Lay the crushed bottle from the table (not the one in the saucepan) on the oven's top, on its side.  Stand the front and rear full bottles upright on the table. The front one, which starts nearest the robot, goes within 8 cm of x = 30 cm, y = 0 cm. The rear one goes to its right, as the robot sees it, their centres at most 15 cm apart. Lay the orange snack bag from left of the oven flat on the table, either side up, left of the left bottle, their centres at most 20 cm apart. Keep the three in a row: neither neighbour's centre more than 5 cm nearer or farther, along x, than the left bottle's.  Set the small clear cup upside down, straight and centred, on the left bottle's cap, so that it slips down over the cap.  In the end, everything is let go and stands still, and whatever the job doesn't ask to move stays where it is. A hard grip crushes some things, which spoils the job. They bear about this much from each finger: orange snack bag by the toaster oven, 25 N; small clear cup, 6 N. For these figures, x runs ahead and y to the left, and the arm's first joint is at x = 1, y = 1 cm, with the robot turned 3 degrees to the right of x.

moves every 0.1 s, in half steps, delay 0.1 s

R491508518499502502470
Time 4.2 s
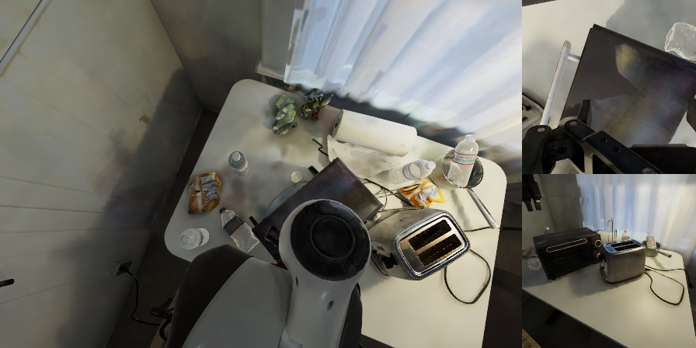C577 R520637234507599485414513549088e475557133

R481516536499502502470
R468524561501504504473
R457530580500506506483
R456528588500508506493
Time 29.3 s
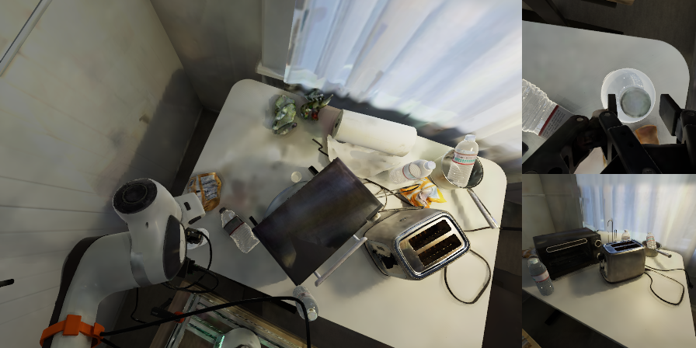C577 R442677240494596475403500523040e476556155

R503506491500500500465
R503504492500500500473
R503504492500500500473
R503504492500500500473
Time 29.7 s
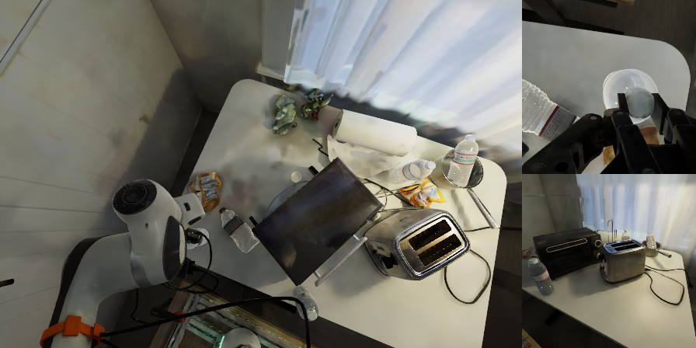C577 R442677240494597475403500523027e476556155

R503504492
R502504494
R502504494
R502504494
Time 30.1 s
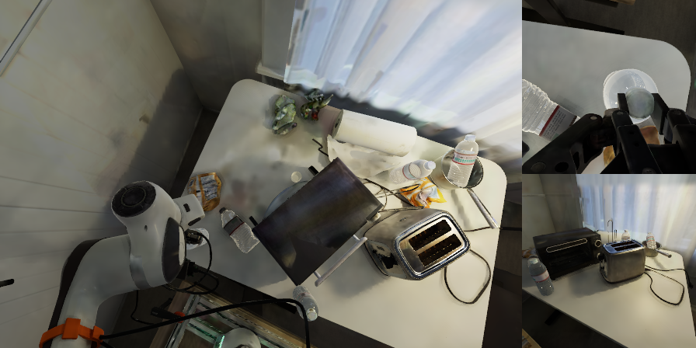C577 R442677239494597475403500523027e476556154

R501504496
R501504496
R501504496
R501504496
R501504496
R501504496
R501504496
R501504496
R504480495
R506456494
R528440480
R549426469
R569416461
R556424469
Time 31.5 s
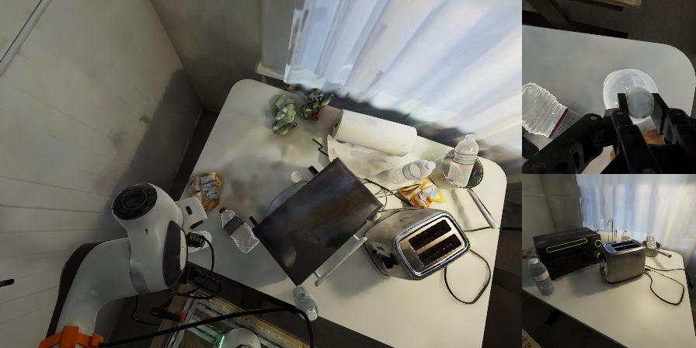C577 R445674237495597474403502524027e476556150

R561432465
R563440459502498505490
R574444452500496506490
R562448458500496506490
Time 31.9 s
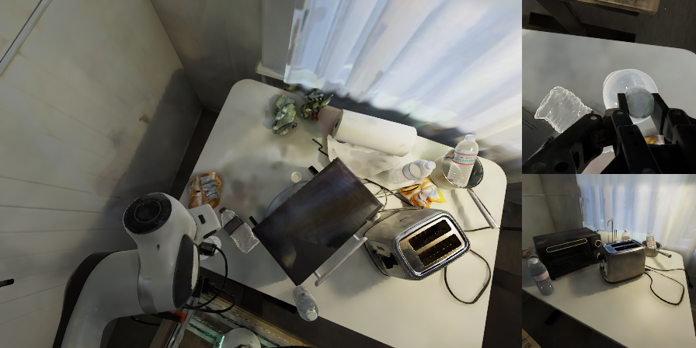C577 R455669232496597475403503525027e476556141

R566452458500496506490
R569454455501496504490
R579456450501496504490
R568458458
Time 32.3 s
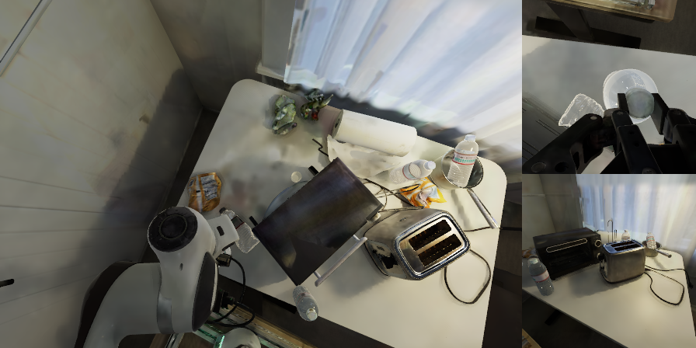C577 R465667226495596474403502525027e475557132

R570462457503496503490
R573466456503494503490
R581468450501494504490
R568468458501496504490
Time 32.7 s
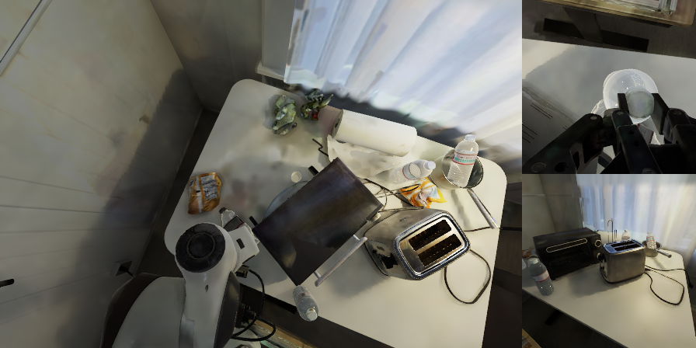C577 R475667220495597475403502525027e475558125

R568472458501496504490
R570476457501496504490
R580480454501494504490
R567478462501494504490
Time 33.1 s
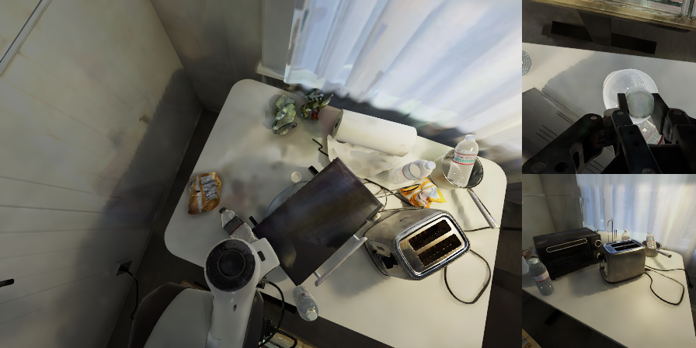C577 R486668213495597474403502525027e474560120

R567482460502496505490
R567486460503496503490
R572488460503496503490
R559486470503496503490
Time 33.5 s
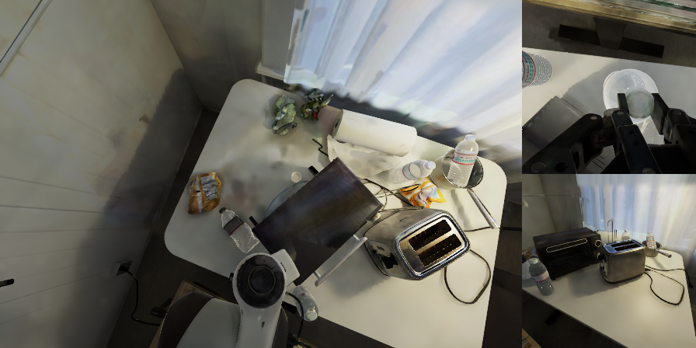C577 R496670207495596473403502525027e473561116

R547494481505496504490
R538500490505494504490
R532504494505494504490
R529504497505494504490
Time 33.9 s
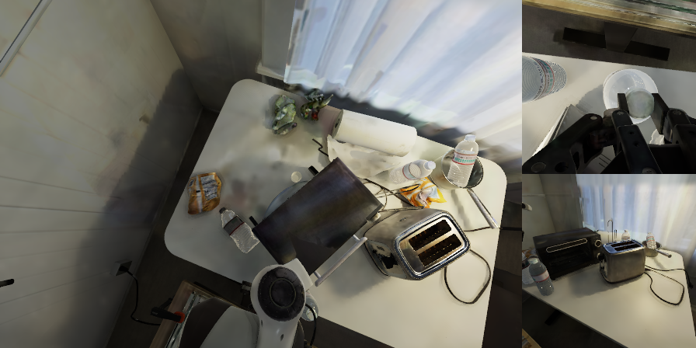C577 R502673202495596473403502525027e472562115

R525496502504496501490
R519494507504496501490
R516494510
R515496512503496503490
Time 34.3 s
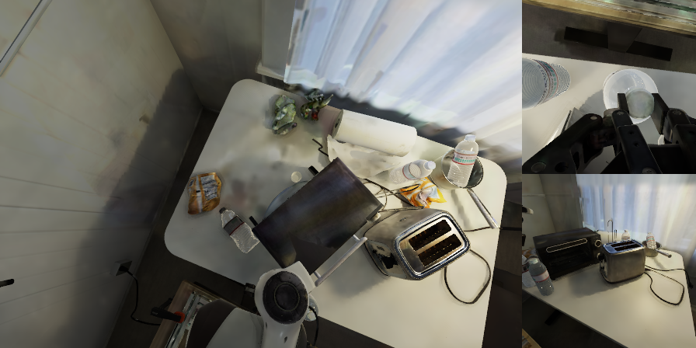C577 R504676200495596474403502525027e472562115

R515498512
R514498514
R513500511
R513500511
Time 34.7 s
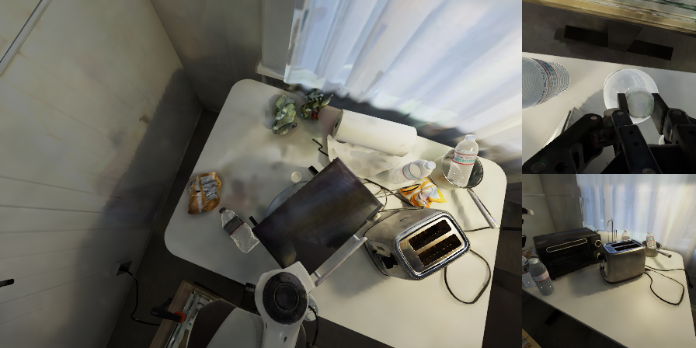C577 R504677200495596474403502525027e472562115

R513498511
R513498511
R513498511
R513498511
R511498510
R509498512
R509498512
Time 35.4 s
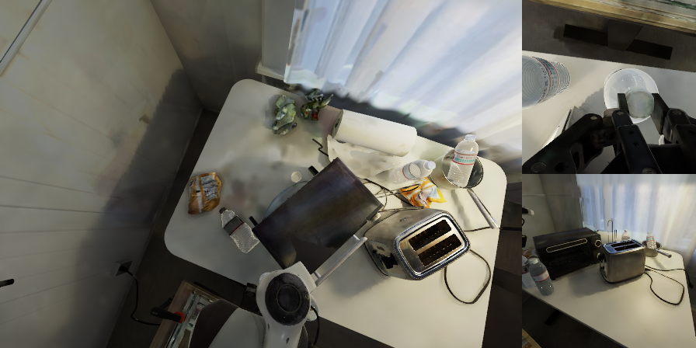C577 R505677201495597475403501524027e472562115

R509498512
R509498512501498503532
R509498510501498503532
R509498510501498503531
R508498507499498502522
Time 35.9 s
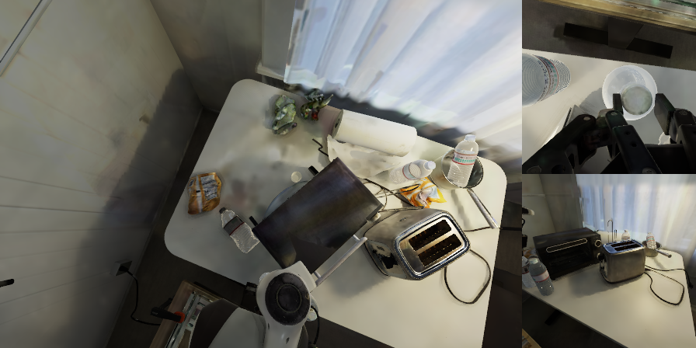C577 R505677201495597475403501524041e472561115

R507494505499498502513
R504492506
R502490505
R501492503
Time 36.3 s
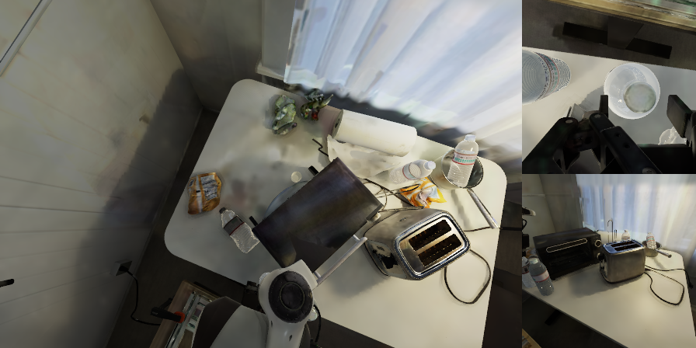C577 R506678202494597475403500524058e473561117

R500494500
R499496497
R499498496
R498498495
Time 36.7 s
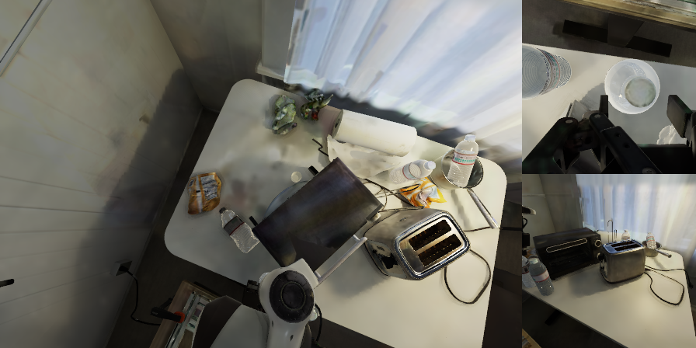C577 R506677202494597476403500523058e473561117

R498498495
R497478503498496499500
R496458511498492499500
R470452525496482499530
R444456537497472497530
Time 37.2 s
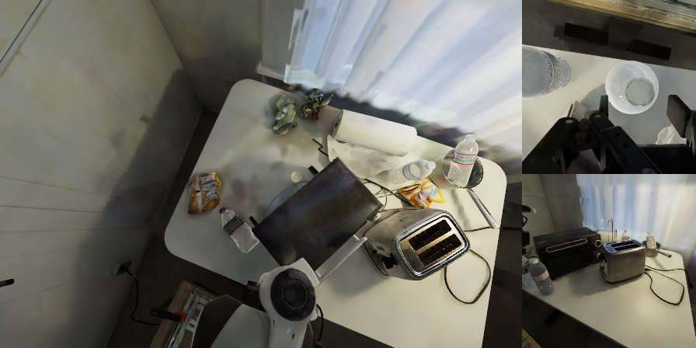C577 R506674203494596474402500521060e473561117

R426466540497470497527
R411480542495468496518
R402492542494470498509
R395498543494470500500
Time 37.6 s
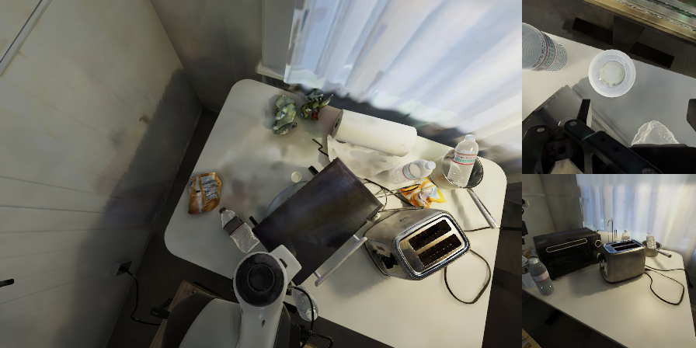C577 R498669208502596472400504505088e474560118

R395510550494470500500
R398518555493468502500
R407522554493472502500
R416534563493470502500
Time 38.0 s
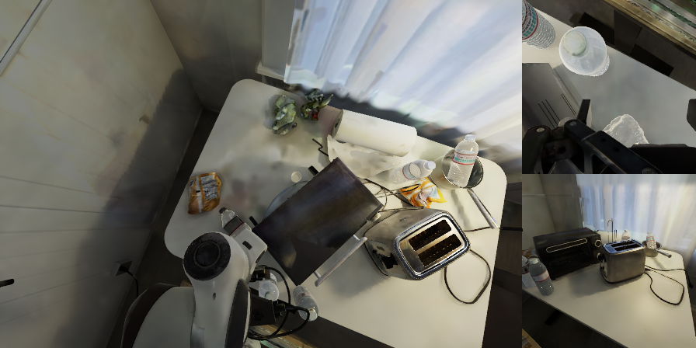C577 R486669214510595470401506487089e476558124

R425546573495468502500
R434550572496470501500
R448558575496468501500
R459564581496466499500
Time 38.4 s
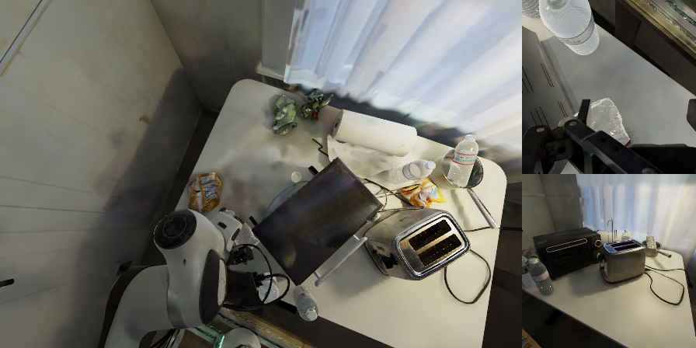C577 R477674222514594468404505472089e477556137

R462568582496466499500
R466572583496466499500
R468576584496468499500
R468576584496468499500
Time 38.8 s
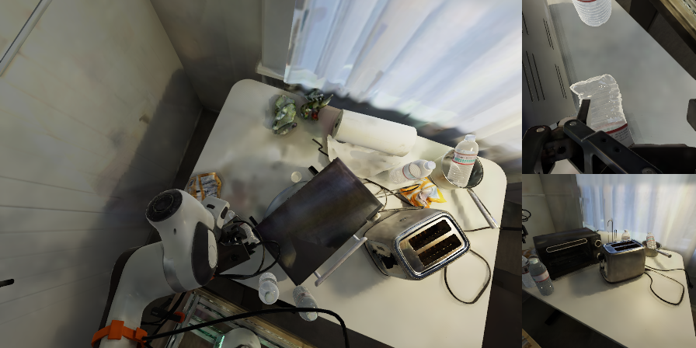C577 R474682232521592468410506456089e478556154

R469574582496468499500
R469570576496470501500
R468560567497474501500
R469550557499478502500
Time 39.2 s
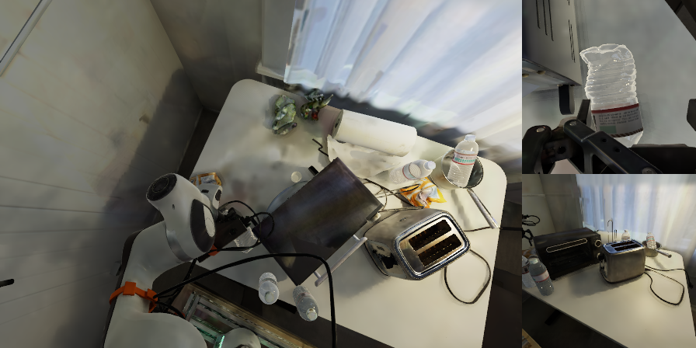C577 R473692243528591469418505443089e479560170

R471538545502482501500
R471530539502486501500
R472524532504488501500
R473520529503488503500
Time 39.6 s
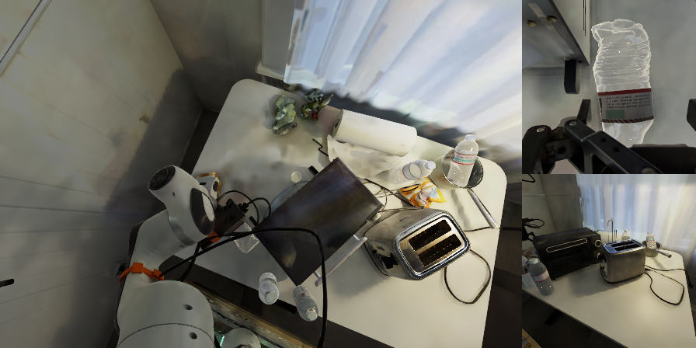C577 R473698248531590469423505437089e480563179

R474518525503490503500
R475518523504490501500
R473518522504490501500
R473518522504490501500
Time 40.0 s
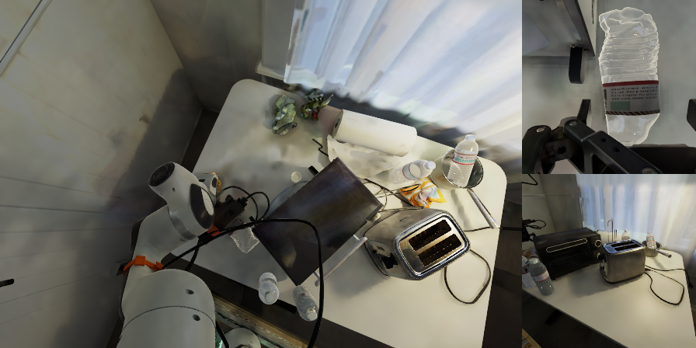C577 R473700251532590469425504434089e480565183

R472514518505492504500
R474510514505494504500
R475506510505496504500
R478504509506496502500
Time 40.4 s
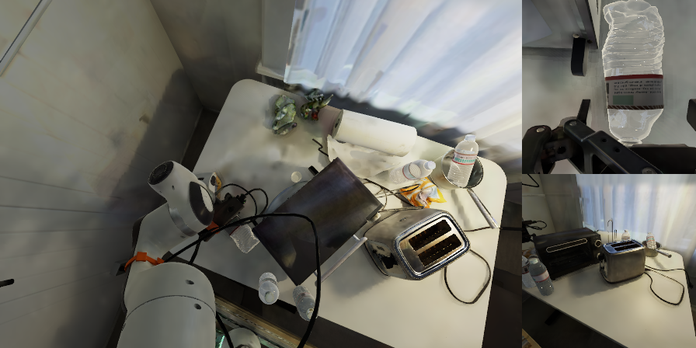C577 R472702253533590470427504432089e480566185

R478504507506496502500
R476504506506496502500
R480502503
R487502502
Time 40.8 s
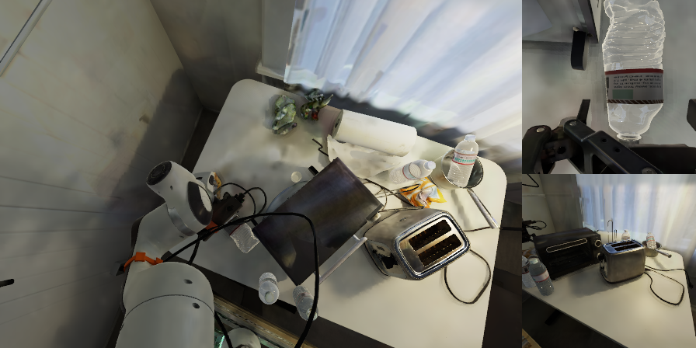C577 R470702254533590471428504431089e480566185

R494502498
hold
R501502496
R501500496
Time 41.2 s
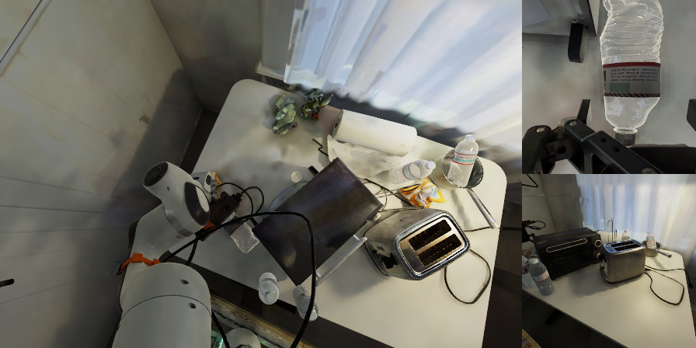C577 R469702254532591473429504430089e479566185

R501500496
R501500496
hold
hold
hold
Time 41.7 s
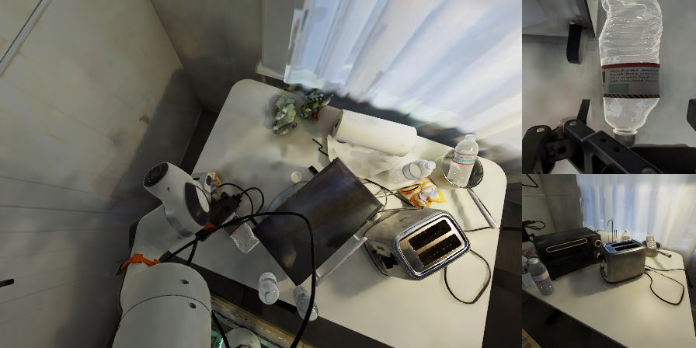C577 R469702254532590472428505431089e479566185

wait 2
R506516496
R510534491500502500500
R516554485
R521564484
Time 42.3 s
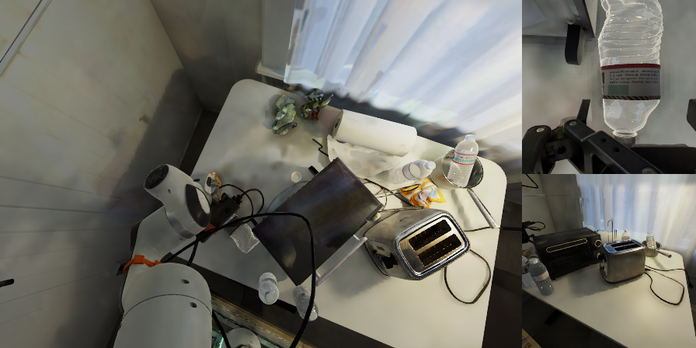C577 R469704253533591473428505431089e479567185

R519554488
R519548490
R517540493
R517536495
